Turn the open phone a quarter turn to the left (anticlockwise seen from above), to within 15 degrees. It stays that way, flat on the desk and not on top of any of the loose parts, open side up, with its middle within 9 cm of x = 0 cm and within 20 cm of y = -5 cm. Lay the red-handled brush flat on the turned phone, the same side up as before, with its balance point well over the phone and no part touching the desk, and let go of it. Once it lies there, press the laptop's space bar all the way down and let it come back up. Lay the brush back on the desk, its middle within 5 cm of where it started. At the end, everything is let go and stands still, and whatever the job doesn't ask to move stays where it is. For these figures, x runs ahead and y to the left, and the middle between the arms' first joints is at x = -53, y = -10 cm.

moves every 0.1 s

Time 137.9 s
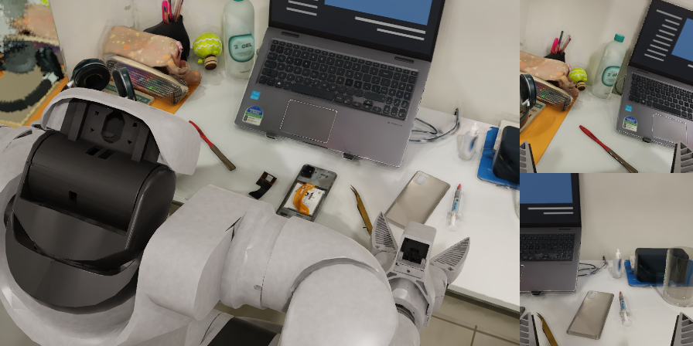C546 R562708422534535587593500463119e482667279 L444706471535535587592471474119e394666315

L504500504500506504460
L508500509500512508460
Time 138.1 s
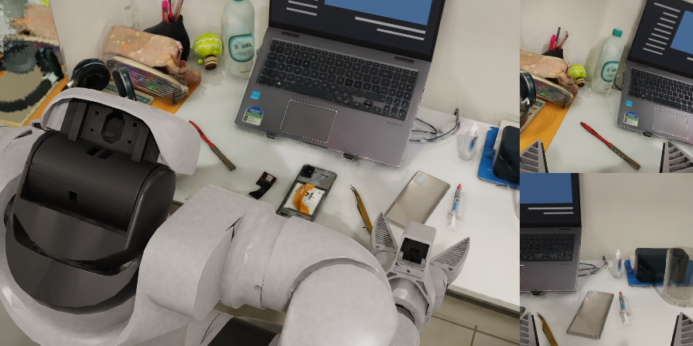C546 R562708422534535587593500463119e482667279 L444707472538537585592475470087e391669318

L515496513500517510478e461540547
L518495515500519511500e456543561
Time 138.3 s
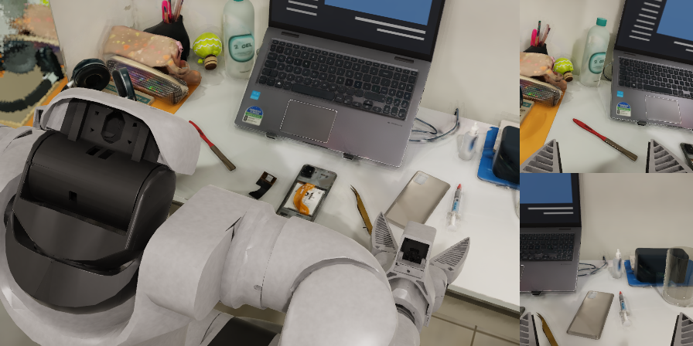C546 R562708422534535587593500463119e482667279 L445707474543540581590479462075e386674324

L520494516501521514500
L521494517502523514500
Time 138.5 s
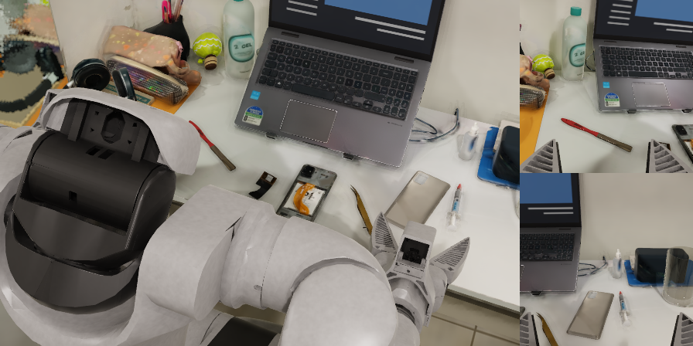C546 R562708422534535587593500463119e482667279 L450707477552547571583490446076e375684343

L522495518502524515500
L521496519502525516500
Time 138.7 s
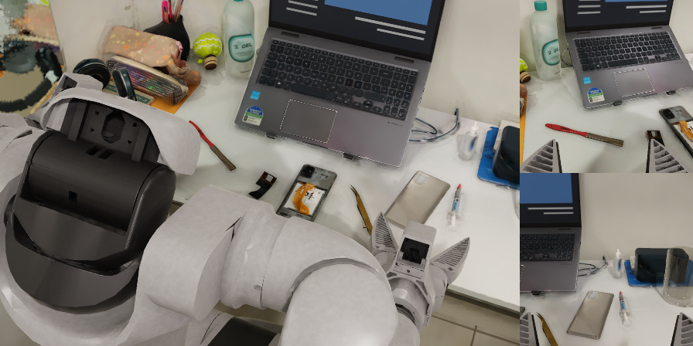C546 R562708422534535587593500463119e482667279 L454707479559552562573498432076e366686361

L521495519503526517500e449465601
L519496518503527518500e454442597
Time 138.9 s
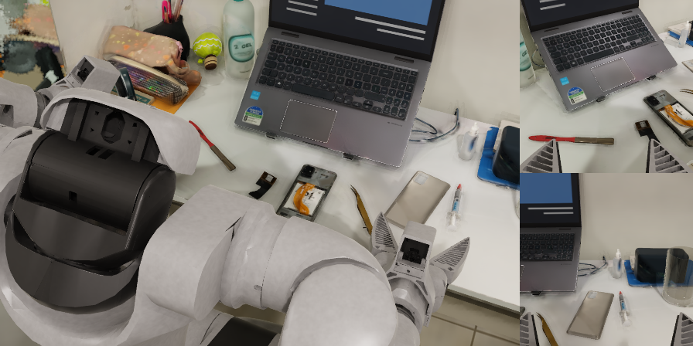C546 R562708422534535587593500463119e482667279 L459707482563559550559506419076e357679381

L519498518504528520500
L523499516503529519500
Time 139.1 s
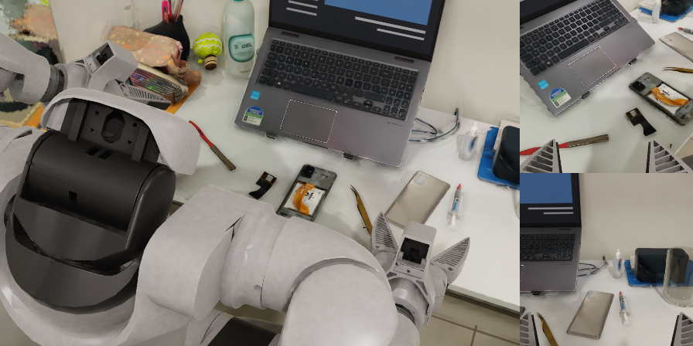C546 R562708422534535587593500463119e482667279 L464708484565567537539513409076e352665399

L522500517504530519500
L521501519506530519500e515408570
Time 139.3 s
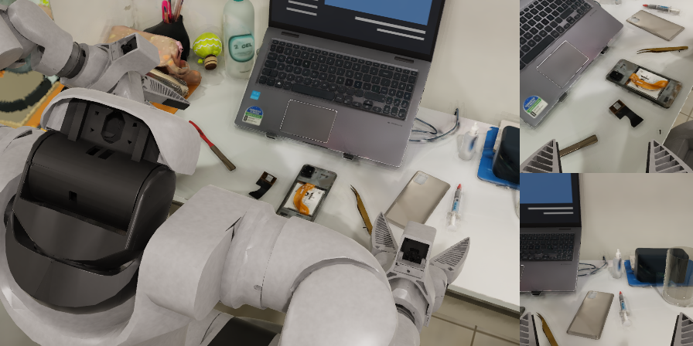C546 R562708422534535587593500463119e482667279 L470711484562575523516516403076e353649414

L522501519508530518500
L523495522509531516500
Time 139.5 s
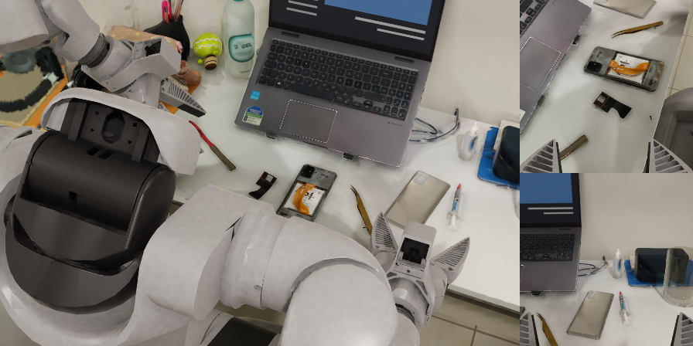C546 R562708422534535587593500463119e482667279 L473715484558581513497518402076e357637425

L528493524510535516500e546506567
L538494523511541518500e560516575
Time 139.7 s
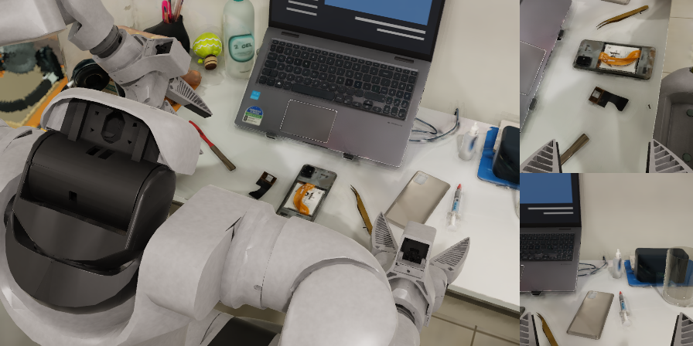C546 R562708422534535587593500463119e482667279 L475718486553584507482519404076e362638433

L548497517512547519500e573506578
L552500513513550521500e582478577
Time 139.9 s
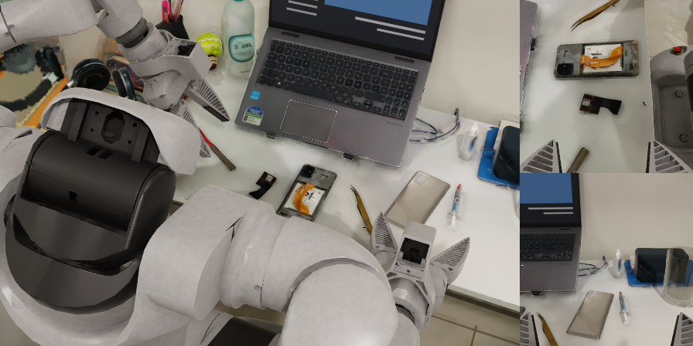C546 R562708422534535587593500463119e482667279 L482721486547588497458519411076e372641443

L551502512515550520500e586458567
L547501514516550518500e589447556
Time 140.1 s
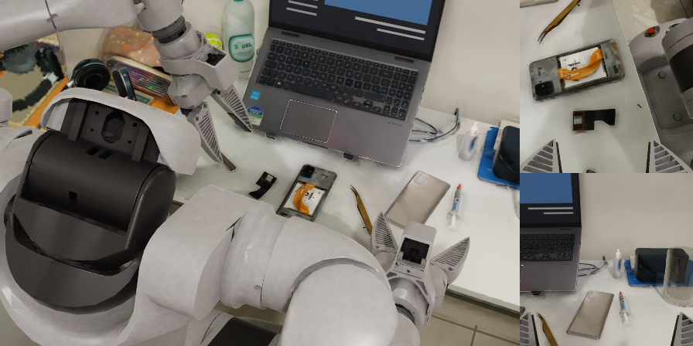C546 R562708422534535587593500463119e482667279 L488724485539592492441518422076e381638452

L545502514516548516500e588448542
L544501513516544513500e586455528
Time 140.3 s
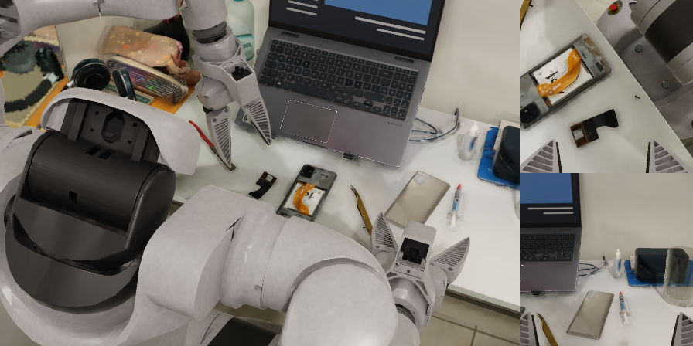C546 R562708422534535587593500463119e482667279 L496729486521597489413514453076e401628461

L545496507513537507500
L540504498509533506500
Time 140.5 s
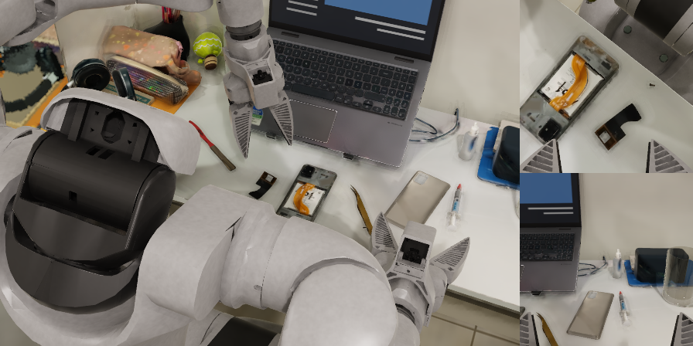C546 R562708422534535587593500463119e482667279 L504729487514599493403512477076e415624464

L533513491507531506500
L533512491507529505500
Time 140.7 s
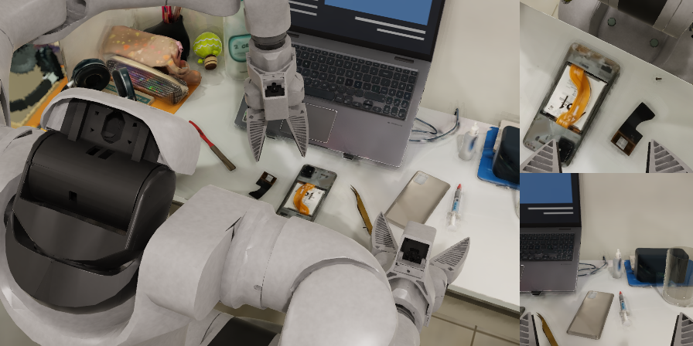C546 R562708422534535587593500463119e482667279 L511732486509600495400509499076e426623464

L530512490507527505500e553489491
L528512489506526504500e551486488
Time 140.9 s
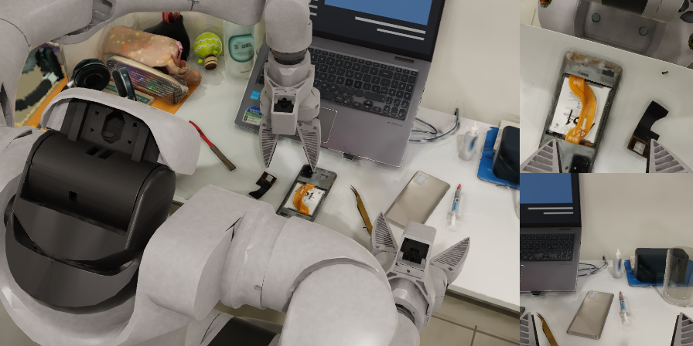C546 R562708422534535587593500463119e482667279 L515736483504600498402505518076e436622462

L529503492506524502500
L525504493506522502500
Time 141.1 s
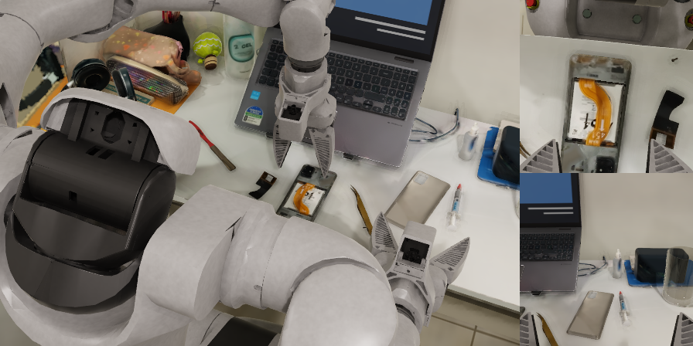C546 R562708422534535587593500463119e482667279 L521737482503600502406502534076e444621460

L514505494503513501500
L505504496501505501500e515489492
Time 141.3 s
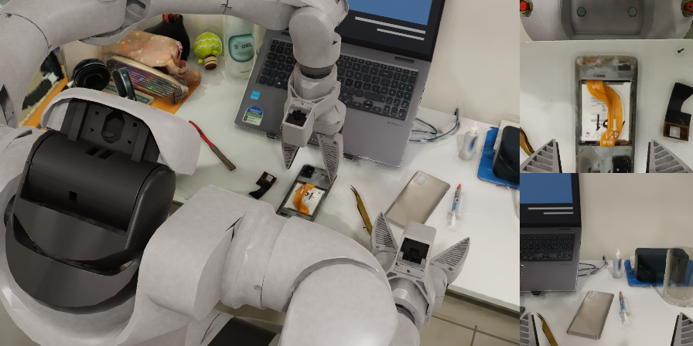C546 R562708422534535587593500463119e482667279 L523738480502600503409501541076e448620458

L500503500e509488495
L505494503
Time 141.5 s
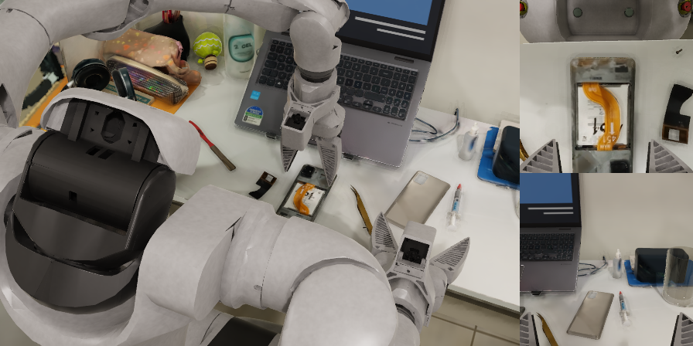C546 R562708422534535587593500463119e482667279 L523738481502600504409500541076e450618457

L503497501
L501498499
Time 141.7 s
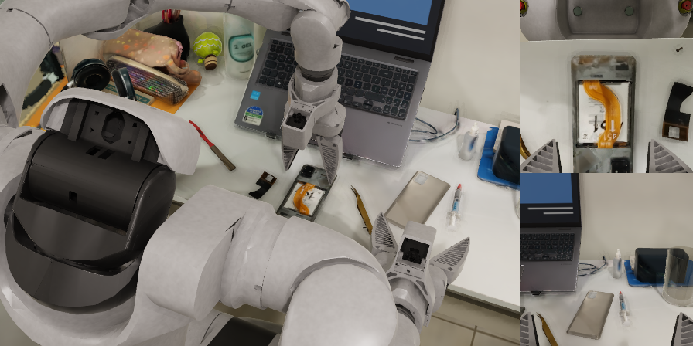C546 R562708422534535587593500463119e482667279 L523738481502600504409500541076e450618457

L501498499
hold
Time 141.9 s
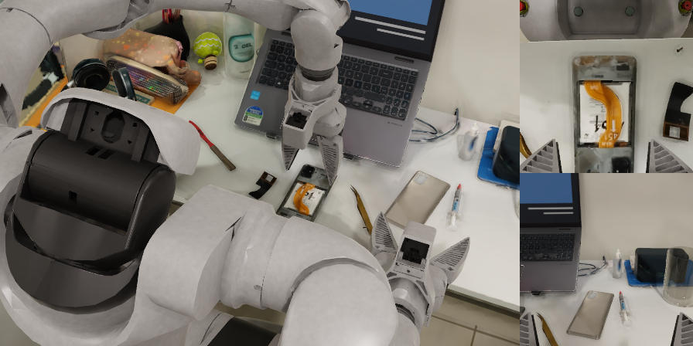C546 R562708422534535587593500463119e482667279 L523738481502600504409500541076e450618457

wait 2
L500501500
L500502499
L498506499
L497511498e505493497
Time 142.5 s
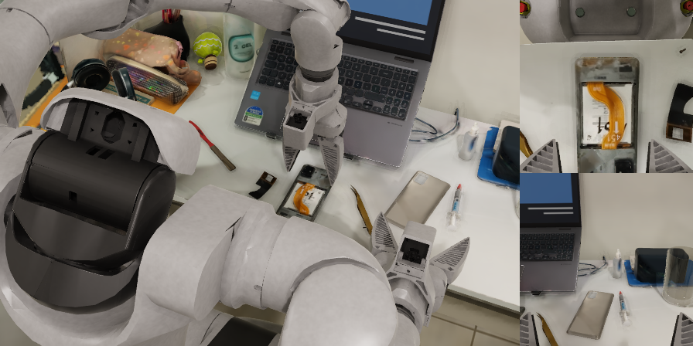C546 R562708422534535587593500463119e482667279 L523740480502600503409501542076e450618457

L496517499e507495496
L502513500
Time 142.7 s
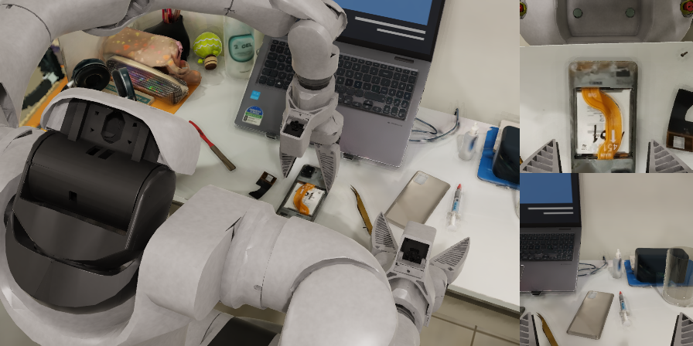C546 R562708422534535587593500463119e482667279 L522742480502600503409501542076e451617456

L500515499
L498518501
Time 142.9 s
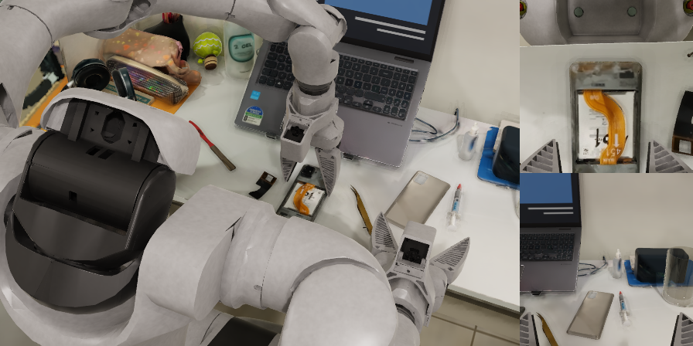C546 R562708422534535587593500463119e482667279 L523745479503600503409501542076e452618456

L498515501
L498512500
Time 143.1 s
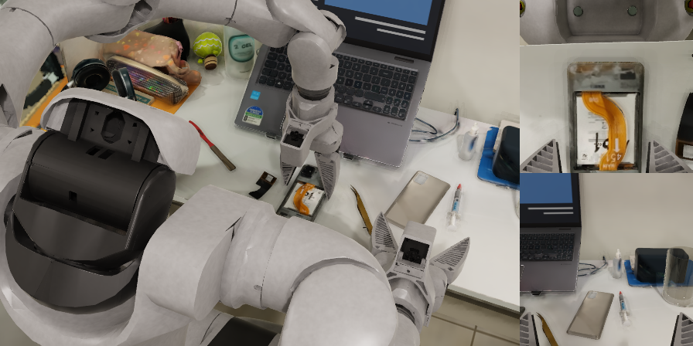C546 R562708422534535587593500463119e482667279 L522747479502600503409501542076e453620456

L498507501e505498497
L499504502e504497497
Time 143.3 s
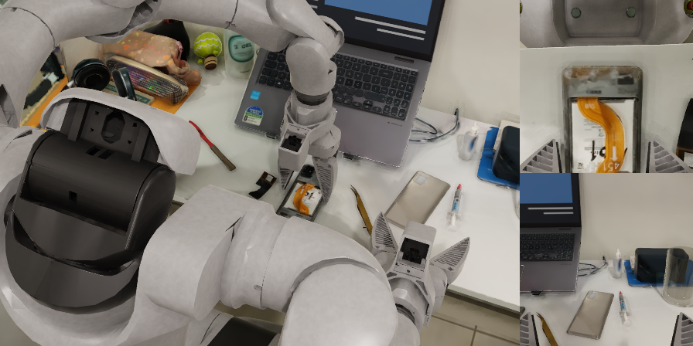C546 R562708422534535587593500463119e482667279 L522749479502600503409500542076e453620456

L502499503
L501500501
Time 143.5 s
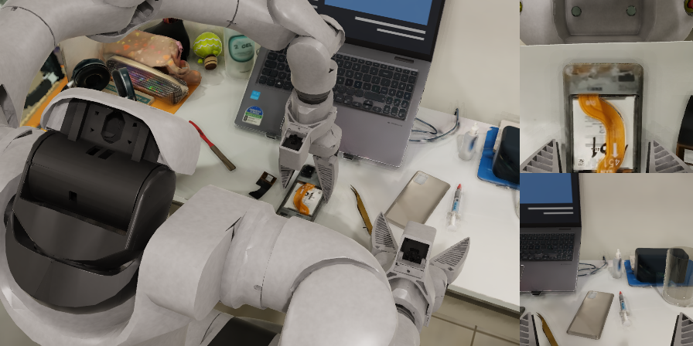C546 R562708422534535587593500463119e482667279 L522749479502600503409500542076e454619456

L501500501
hold
L500502501
L500505501
L500506501
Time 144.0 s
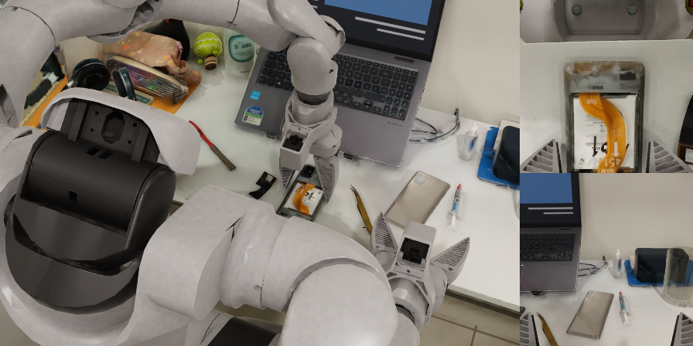C546 R562708422534535587593500463119e482667279 L522749480502600504409501541076e454620455

L499506500
L499506500
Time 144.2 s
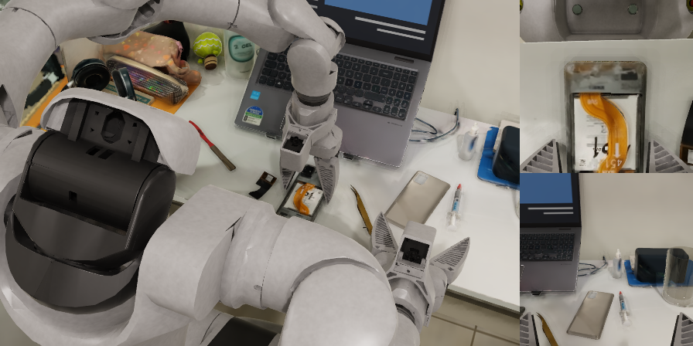C546 R562708422534535587593500463119e482667279 L522750479502600504409501541076e454620455

L499506500
L498505500
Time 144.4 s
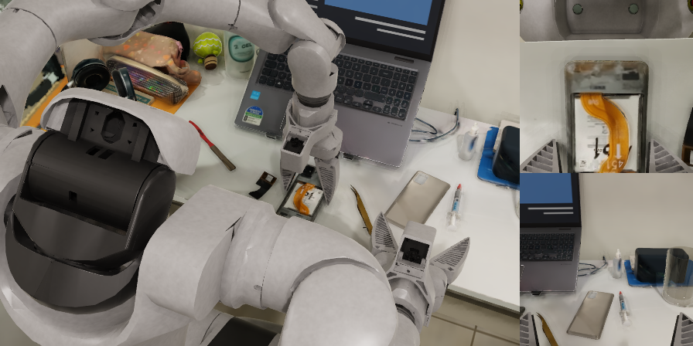C546 R562708422534535587593500463119e482667279 L523751479502600504409501541076e454621455

L498504500
L498504501
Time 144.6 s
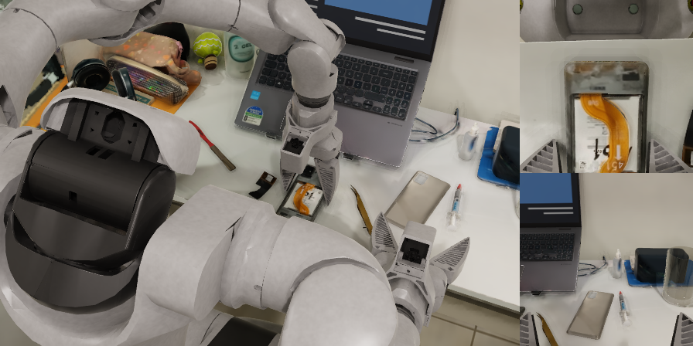C546 R562708422534535587593500463119e482667279 L523751479502600504409501541076e454621455

L498504501
L498505500e503497498
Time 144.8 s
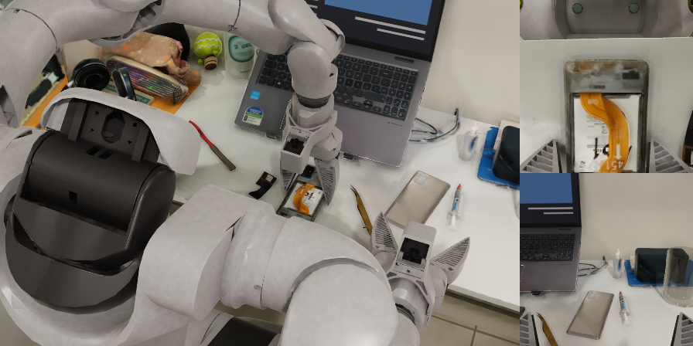C546 R562708422534535587593500463119e482667279 L522752480502600504409501541076e455621455

L498505500e504497498
L500500500
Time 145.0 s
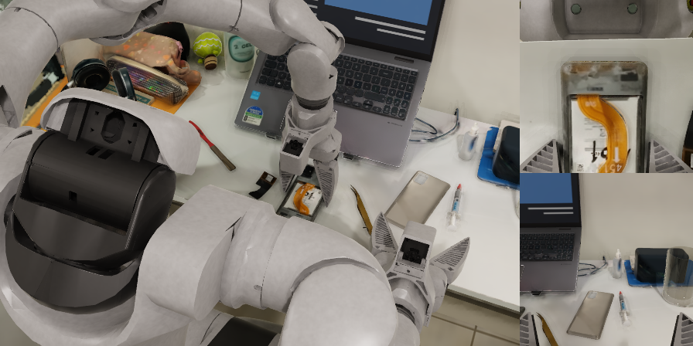C546 R562708422534535587593500463119e482667279 L522752480502600504409500541076e455621455

hold
L500499500
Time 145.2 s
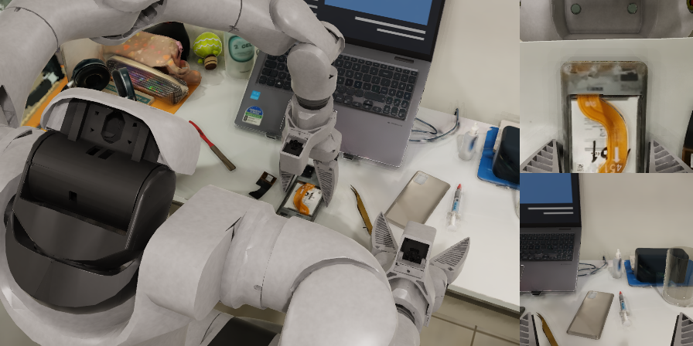C546 R562708422534535587593500463119e482667279 L522752480502600504409500541076e455620455

hold
L499500500500500500460
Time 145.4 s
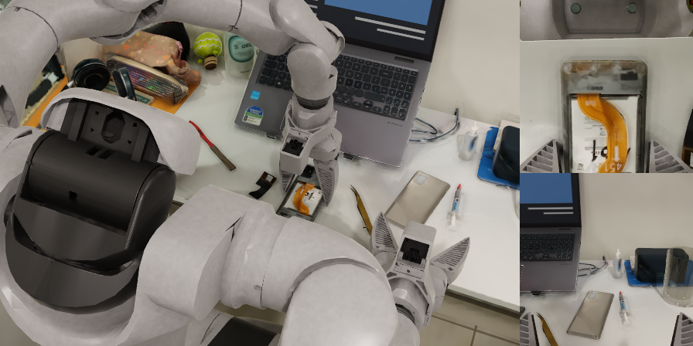C546 R562708422534535587593500463119e482667279 L522752480502600504409500542072e455620455

L499500499500500500460
L499500500500500500460
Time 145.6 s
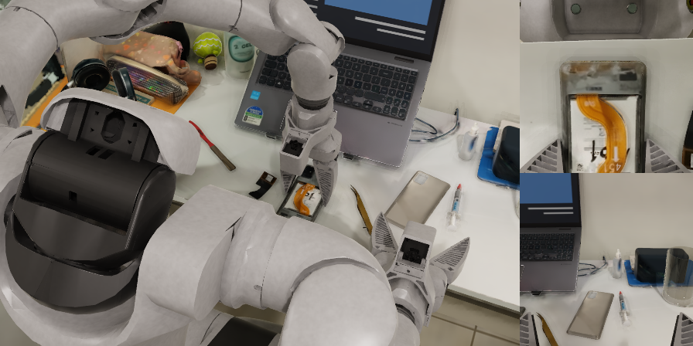C546 R562708422534535587593500463119e482667279 L522752479502600504409500542068e455620455

L500500500500500500460
L500500501500500500460
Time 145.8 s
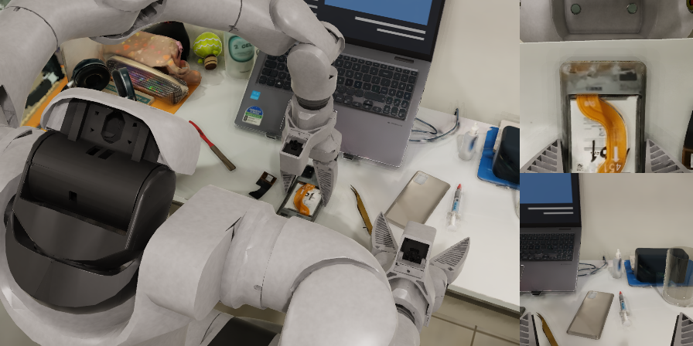C546 R562708422534535587593500463119e482667279 L522752480502600504409500542068e455620455

hold
hold
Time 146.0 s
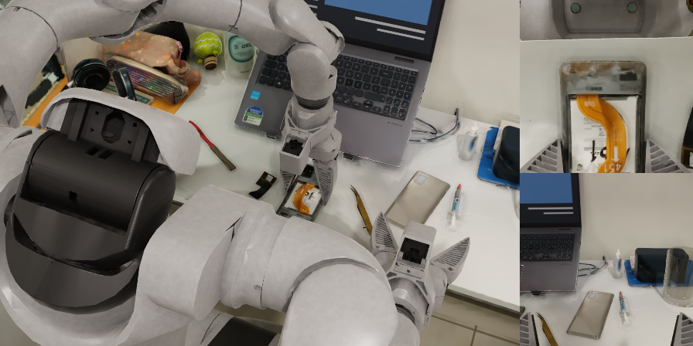C546 R562708422534535587593500463119e482667279 L522752480502600504409500541068e455620455

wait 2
L500495499
L500491499
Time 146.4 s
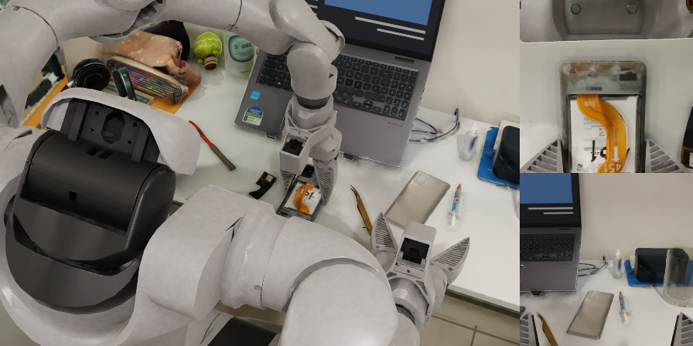C546 R562708422534535587593500463119e482667279 L522751479502600504409500542068e455620455

L500485500500497500490
L501482500500495500490
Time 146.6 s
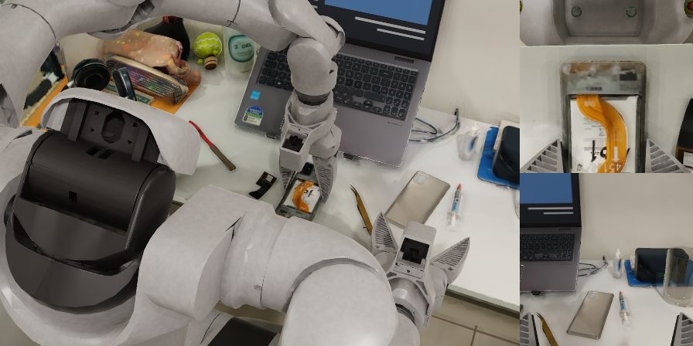C546 R562708422534535587593500463119e482667279 L522748479501600503408500540068e454618455

L502486499500489499490
L501492497501483499490
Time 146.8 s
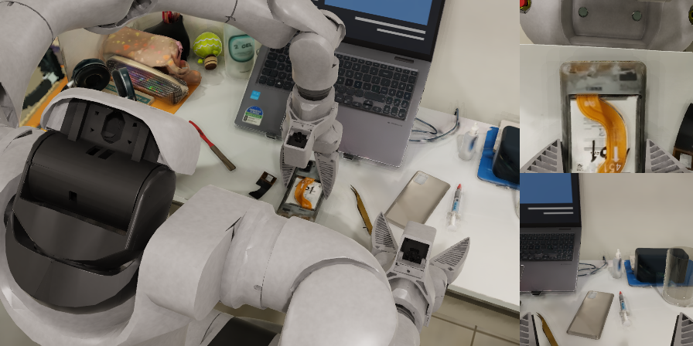C546 R562708422534535587593500463119e482667279 L522746478501600503405500531068e453616455

L500496495501476500490
L501497494500472500490e500491499
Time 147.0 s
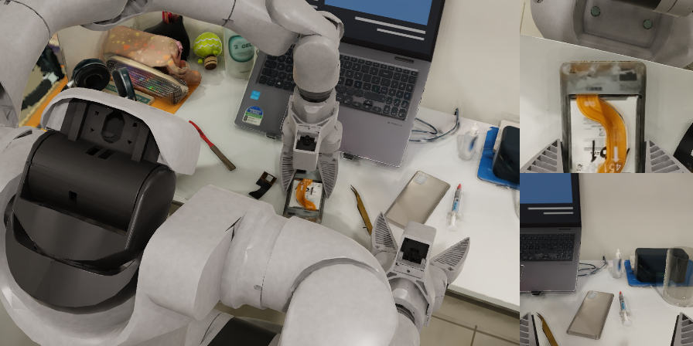C546 R562708422534535587593500463119e482667279 L522746476501600503401500513068e452615456

L501498493500468500490e502491497
L501497494502466500490
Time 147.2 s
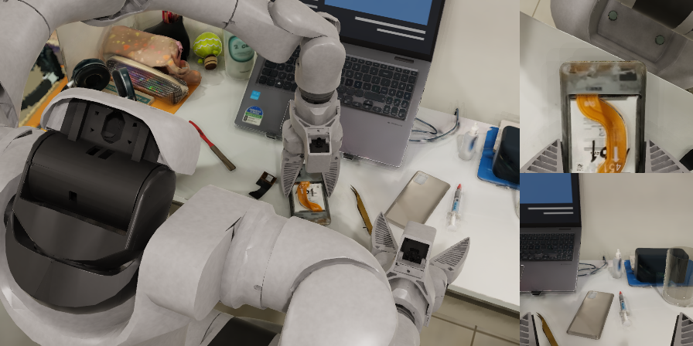C546 R562708422534535587593500463119e482667279 L522746475500600503401500489068e452614455

L500498491501464500490
L500499490501463500490
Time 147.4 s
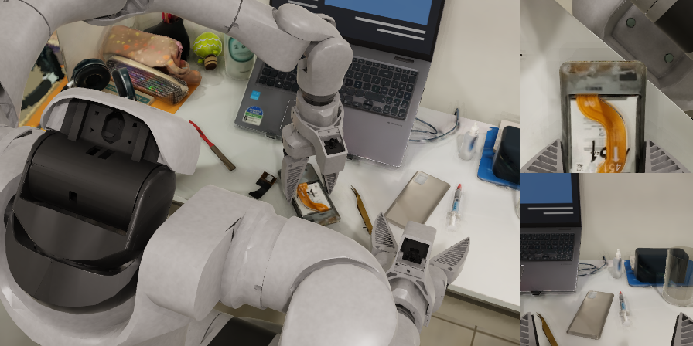C546 R562708422534535587593500463119e482667279 L522745474499600504407501463068e453613455

L500500489500464500490
L499501488500465500490
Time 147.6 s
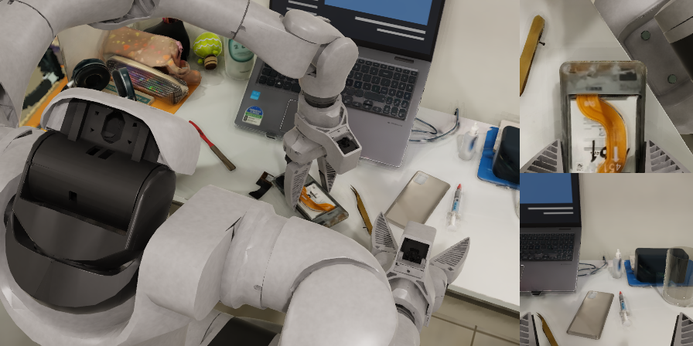C546 R562708422534535587593500463119e482667279 L523745472499600504420501440068e454614455

L498502489500467501490
L498503489500470501490
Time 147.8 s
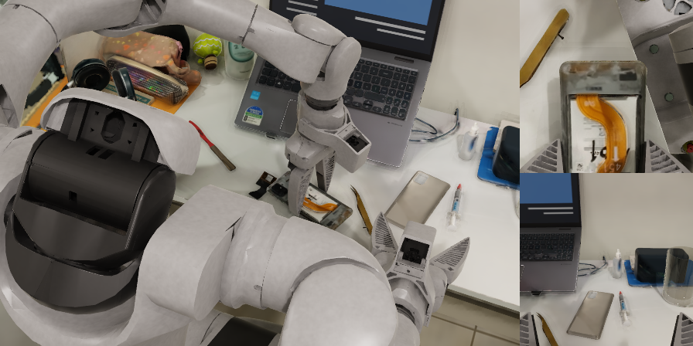C546 R562708422534535587593500463119e482667279 L523745470498600503436501423068e456616454

L499504491500475501490
L497507492500479501490
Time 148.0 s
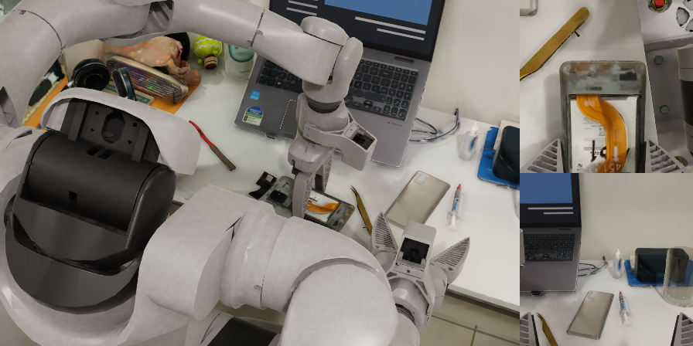C546 R562708422534535587593500463119e482667279 L523745469497600503447501415068e457618454

L498510494500486500490
L497512495499492501490
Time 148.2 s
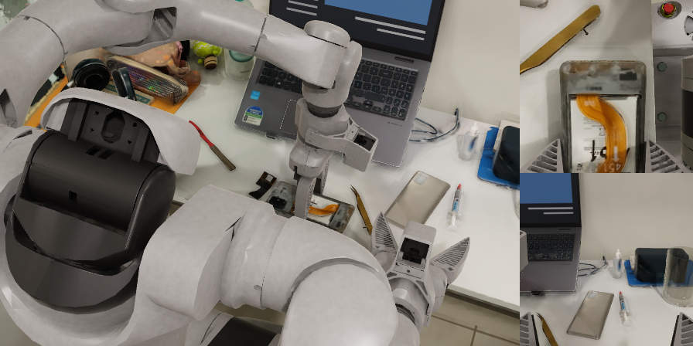C546 R562708422534535587593500463119e482667279 L522747468497600503457501410068e458622453

L498512496499496501490e506503497
L500511497e505501497
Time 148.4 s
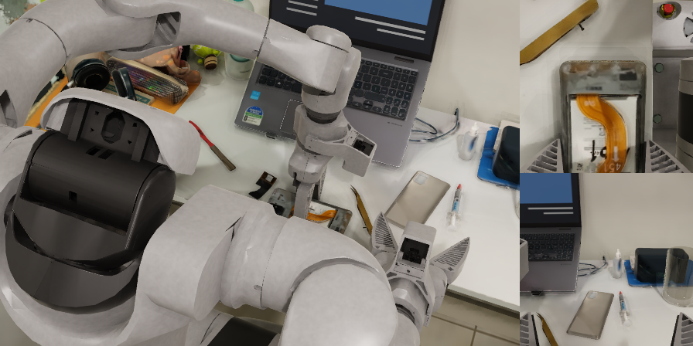C546 R562708422534535587593500463119e482667279 L522749467496600502459500409068e459623453

L502507501
L502505500
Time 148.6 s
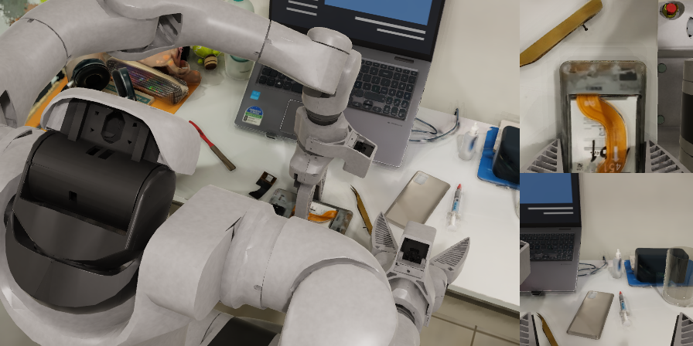C546 R562708422534535587593500463119e482667279 L522751468496600503459501409068e459623452

L500504498
L500502499
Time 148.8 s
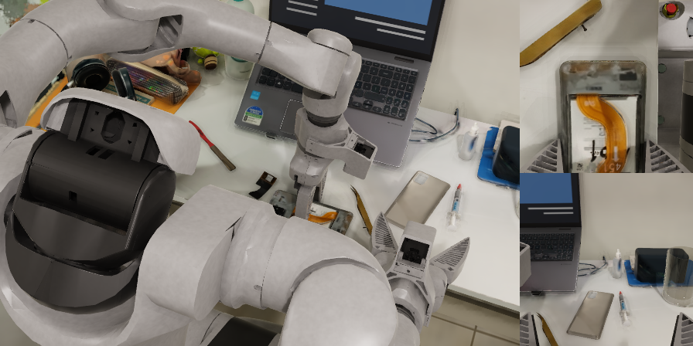C546 R562708422534535587593500463119e482667279 L522751467496600502459501409068e459623452

hold
hold
